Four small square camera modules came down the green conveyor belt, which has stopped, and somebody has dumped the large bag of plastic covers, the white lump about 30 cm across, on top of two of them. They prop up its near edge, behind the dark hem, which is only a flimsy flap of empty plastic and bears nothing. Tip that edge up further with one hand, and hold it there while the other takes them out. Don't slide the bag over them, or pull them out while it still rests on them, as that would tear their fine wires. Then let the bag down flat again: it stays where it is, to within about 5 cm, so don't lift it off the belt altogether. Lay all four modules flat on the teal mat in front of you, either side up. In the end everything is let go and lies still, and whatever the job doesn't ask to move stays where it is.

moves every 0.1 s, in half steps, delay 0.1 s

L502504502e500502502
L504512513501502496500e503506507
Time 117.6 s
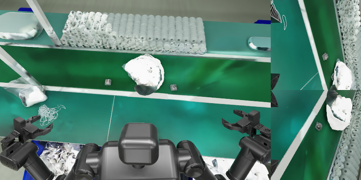C564 R637744328459559570586500551094e612746230 L368744323539557573588500453095e398752231

L509526526503504492500e505512515
L517540542504506491500e508518524
L526554556504508487500e510524532
L536564570505512485500e513528541
L550572580505514483500e515530550
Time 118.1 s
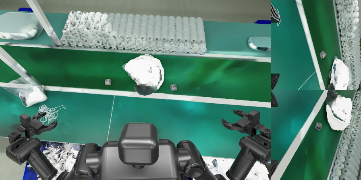C564 R637744328459559570586500551094e612746230 L374756336549550572584493447095e400756238

L566574594505516483500e518532556
L583576603506518481500e523532563
L602576610508520481500e526530568
L621572616508522481500e529528573
L639566617507524483500e531524577
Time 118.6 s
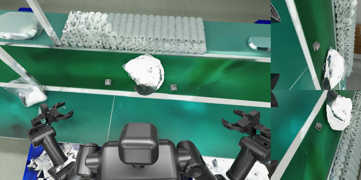C564 R637744328459559570586500551094e612746230 L394773359565538566574486435095e405762252

L654558616509524485500e532518579
L669552608508526487500e534514579
L679544598508526489500e536508582
L683534589507526493500e536504582
L682528574507526495500e536498580
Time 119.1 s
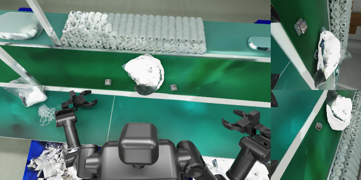C564 R637744328459559570586500551094e612746230 L435785386581527553558485420095e414765271

L678520563509526498500e535492578
L668518549508524501500e534488571
L656514537508522503500e532486567
L642512526507522505500e532484561
L625512519509520506500e529482554
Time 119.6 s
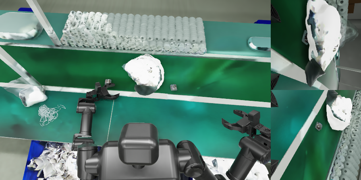C564 R637744328459559570586500551094e612746230 L476790397589525538541492409095e422763288

L605510513509516506500e524484545
L584512507505512507500e520486536
L564508504505510507500e515488529
L546504502505508505500e512490521
L528504501e508494514
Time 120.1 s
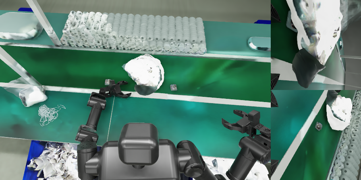C564 R637744328459559570586500551094e612746230 L496792400592527530531500405095e426760297

L512502500e503498507
hold
hold
hold
hold
L500504500500500500460
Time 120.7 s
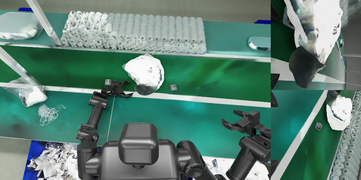C564 R637744328459559570586500551094e612746230 L497792400592527529531500405095e427760298

L500506500500500500460
L500508500500500500460
L502506500500500500460
L500508500500500500460
L500508500500500500460
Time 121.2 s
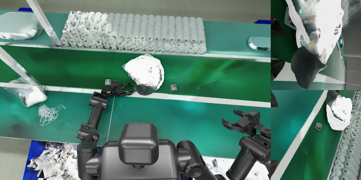C564 R637744328459559570586500551094e612746230 L496794400592527530531500405031e427759298

L500508500500500500462e491492506
L502506500500502500476e490492508
L498510500500502502490
L498510500
L500508498
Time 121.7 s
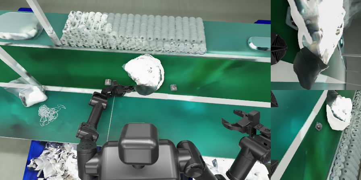C564 R637744328459559570586500551094e612746230 L496795400592527529531500405000e427758299

L502508498
L502508498
L502508498
L500510498
L500512498e493494505
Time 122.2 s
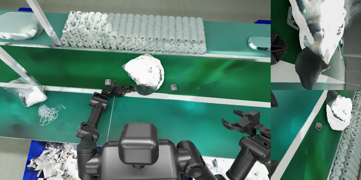C564 R637744328459559570586500551094e612746230 L497796400592526529530501405000e427758300

L500500500
L500500500500500500500
hold
hold
hold
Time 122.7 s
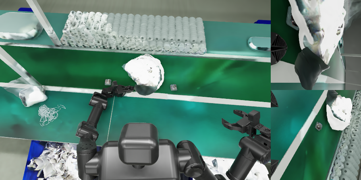C564 R637744328459559570586500551094e612746230 L497796400592526529530500405000e427757301

hold
L512500502498500502500
L523500506497502504500
L531500508
L531498508
L527500509
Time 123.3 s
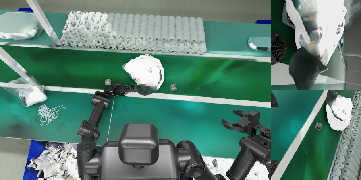C564 R637744328459559570586500551094e612746230 L503796402592528528530499405000e430757303

L529500509
L527498509
L527498509
L527500509e509486520
L531498510e511484520
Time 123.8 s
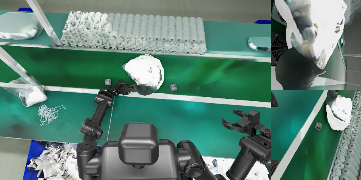C564 R637744328459559570586500551094e612746230 L510795404592527529530499405000e434755306

L527502507
L525500509
L517490505
L505480505
L502452513
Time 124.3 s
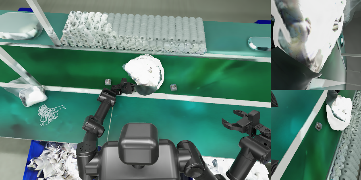C564 R637744328459559570586500551094e612746230 L514795405592529528530498405000e435752309

L504426521
L509396538505500497500e478464529
L513376553507500495500e486450542
L515380562508502499500
L517392562506502499500
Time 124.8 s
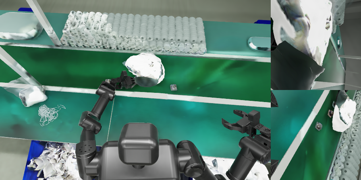C564 R637744328459559570586500551094e612746230 L515776413592529528530498405000e434746314

L518414558
L513430553
L506458532
L501478514
L499492504
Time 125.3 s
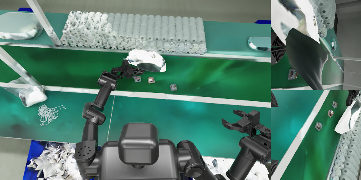C564 R637744328459559570586500551094e612746230 L518764422592528528529499404000e440736322

L499494504
L499494504
L500492502
L500494502
L500494502
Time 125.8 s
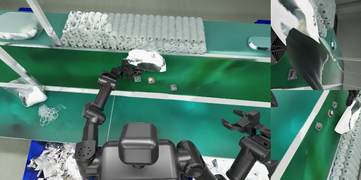C564 R637744328459559570586500551094e612746230 L518764423592528528529499404000e440736322

L500496502
hold
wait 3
R499502504e500502502
R497508514502500500500e499504506
R495516530504502503500e498510512
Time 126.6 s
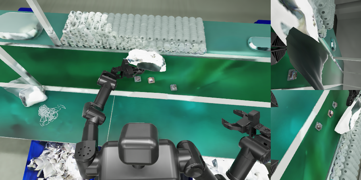C564 R636744329459558570586500551094e611746231 L517763423592528528529499404000e440735323

R488526545505502505500e495514517
R481534560507502507500e494518523
R474540573509502508500e493522527
R466544583509502508500e492524533
R456548594510504510500e489526539
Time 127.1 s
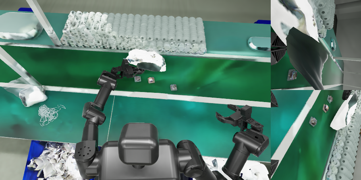C564 R632753345459552575588500548094e610751237 L517763423592528528529500404000e440735323

R447548602510504512500e486528544
R436550606508504512500e485528548
R424548612508504512500e484528552
R410550614508504512500e482526554
R400548614508504510500e480526555
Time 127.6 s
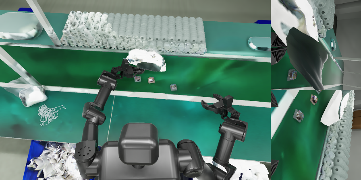C564 R614766375460541582591504542094e606758250 L517763423592527528529500404000e440735323

R388544610506504509500e479524559
R381540604504504509500e479520561
R374536597502502509500e476516563
R370534588503502507500e477514561
R367532579501504504500e475512558
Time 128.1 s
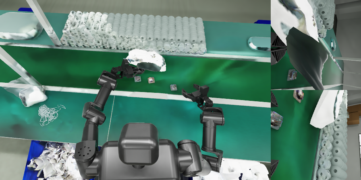C564 R589774398462535586592508538094e601762263 L517763423592527528529500404000e440735323

R366532567500504502500e475508558
R368526557498502500500e477506557
R374524544498502498500e478502553
R384522536499502496500e479500549
R392524525497502495500e480500545
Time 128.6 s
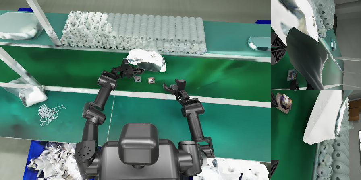C564 R556782413468537587594507532094e595763277 L517763423592527528529500404000e440735323

R403520519497502493500e480498541
R415516511499502494500e483496536
R428514507499502494500e486496530
R440516503499502494500e487496526
R453510502499502494500e490496523
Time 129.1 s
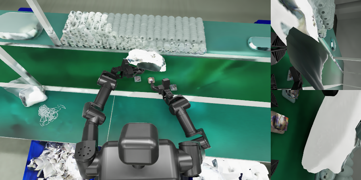C564 R539786415473540588596501529094e592762284 L517763423592527528529500404000e440735323

R467510500e493498515
R480504500e494498509
R492504499e497500504
R496500499
hold
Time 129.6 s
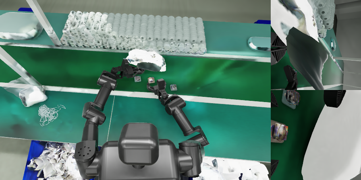C564 R535787415473540588596500529094e589762287 L517763423592527528529500404000e440735323

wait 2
R496506509500506500486
R492514519500510500486
R488518522500512500488
R494518519500510498494
R492516519500510500485
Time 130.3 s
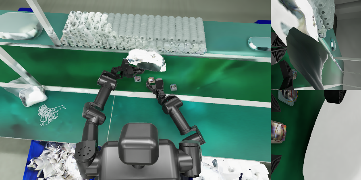C564 R533790418480540589598500522080e584764289 L517763423592527528529500404000e440735323

R494518521500512500486
R490518523500512500488
R492518521498510500494
R496510511498506500460
R501502504500502498460e505494507
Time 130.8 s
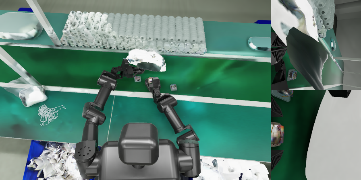C564 R532794423488541590599501513060e578764292 L517763423592527528529500404000e440735323

R504500501500500498460e511494504
R504500501500500500460
R502500500500500500466
R502500500500500500466
R502500500500500500466
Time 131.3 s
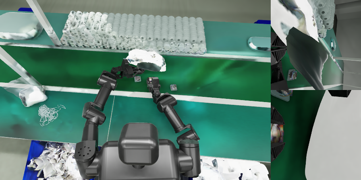C564 R532793422488541590599500513035e580764291 L517763423592527528529500404000e440735323

R505472462
R509442426
R506452446
R499478482
hold
hold
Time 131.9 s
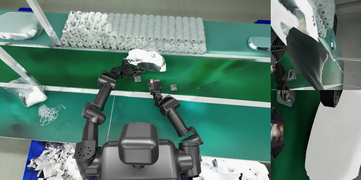C564 R533786414488541591599500513035e584765285 L517763423592527528529500404000e440735323

hold
R506502489502502498490e508502489
R521506461505506497490e529502467
R533514421507510495490e552500436
R536518381507514495490e571494411
R530520349502514498490e581482401
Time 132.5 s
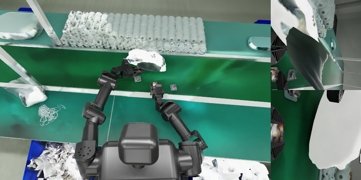C564 R542788396499536593600496502035e594763274 L517763423592527528529500404000e440735323

R521516333498510502490e581468401
R516512338493508505490e573460414
R509510363491508506490e557462433
R502506413493504507490e534474461
R497502463e513488484
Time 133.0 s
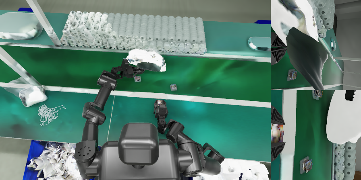C564 R546790366505540591600500495035e608757258 L517763423592527528529500404000e440735323

R499500492
hold
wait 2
R498510500
R498520500
R498524498
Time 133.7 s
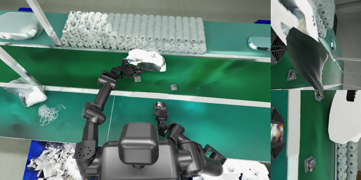C564 R546792365504540591600500495035e609756256 L517763423592527528529500404000e440735323

R500514498498500500514
R500506498
hold
R498502500500500498495
R498502500500500498491
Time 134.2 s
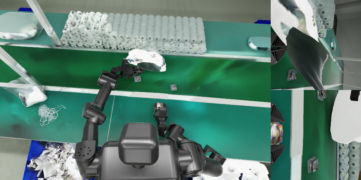C564 R546793365505541591600500495044e608757256 L517763423592527528529500404000e440735323

R498502500500500500492
hold
hold
hold
hold
R500496500500500500517
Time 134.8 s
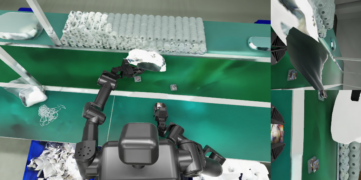C564 R546793365505541591600500495039e609756256 L517763423592527528529500404000e440735323

R500492500500500500517
R500454500500500500534
R502418500500500500526
R499432506504500501518
R497472504504500501507
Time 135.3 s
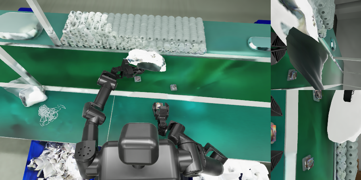C564 R546783365505541591600500495075e610755258 L517763423592527528529500404000e440735323

hold
hold
hold
R497504504e499502504
R492514521e489508516
R484526544498500502500e476518532
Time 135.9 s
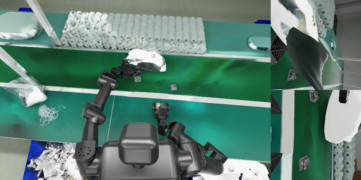C564 R545784367505541591600500494075e608757261 L517763423592527528529500404000e440735323

R472534566497498504500e464526550
R456536583497496504500e453528567
R443536597497494504500e444526583
R429528607499492504500e436518596
R421518611500492502500e432508603
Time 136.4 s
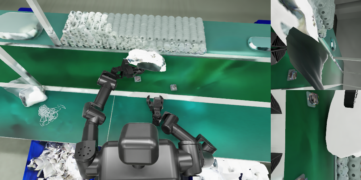C564 R530793390499543590600504499075e595761279 L517763423592527528529500404000e440735323

R411504610500490500500e427496609
R407490607502488498500e428484605
R413482598503488496500e433474598
R423476586503488494500e439468586
R436470572503490494500e449466570
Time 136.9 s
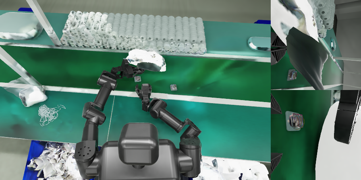C564 R510790412491541591600502509075e581759299 L517763423592527528529500404000e440735323

R454474553503494496500e460472552
R472484531e476480530
R490496512e492492513
hold
hold
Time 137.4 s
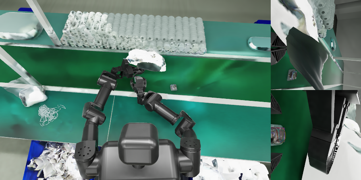C564 R504787420489541591599500512075e574754308 L517763423592527528529500404000e440735323

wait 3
R500508510500498498491
R499516518500498498491
R502520523500500498493
R500520520
R502520521
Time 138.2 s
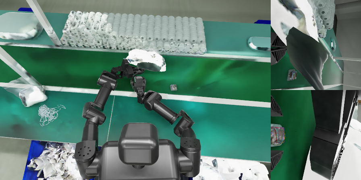C564 R503791423489541591599500512067e571754310 L517763423592527528529500404000e440735323

R500520522
R501518518
R502508509500500500460e500490510
R502502502500500500460e506490509
R504498503500500498460
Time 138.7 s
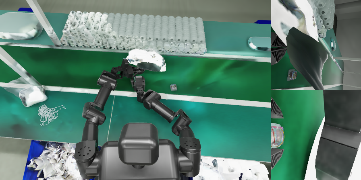C564 R503793427488541591599500513039e569753311 L517763423592527528529500404000e440735323

R502502500500500500460
R504502501500500500466
R504502501500500500466
R502502500500500500466
R505472462
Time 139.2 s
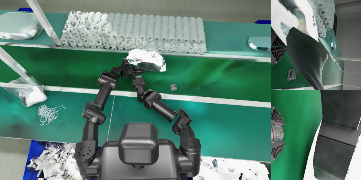C564 R504793426489541591599500512035e573752310 L517763423592527528529500404000e440735323

R510442425
R505422407
R501420407
R498452445
R495480481
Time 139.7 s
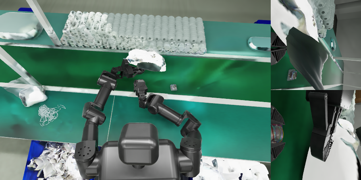C564 R506779408488541591599500513035e583753306 L517763423592527528529500404000e440735323

R498498498
hold
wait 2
R504502487502500498490e511500494
R518514448507500495490e539500479
R530532394509498494490e570496460
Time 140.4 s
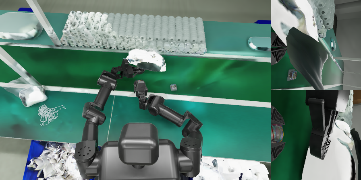C564 R509780402490537592599498512035e590752302 L517763423592527528529500404000e440735323

R538550346e589490445
R542554325496496501490e590482439
R540546337489498504490e577480445
R527528385491498504490e550484462
R509510449e519492483
